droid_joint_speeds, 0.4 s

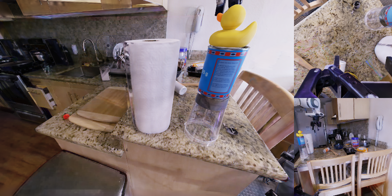R joints 0 5 7 -78 7 76 6, 531 95 334, -15 11 -98, -1 99 11, 77. Camera 328 543 303, 70 -49 -53, -58 -81 -2

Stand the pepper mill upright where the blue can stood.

[-0.12, 0.02, -0.10, -0.12, -0.01, 0.23, -0.37, 0.12]
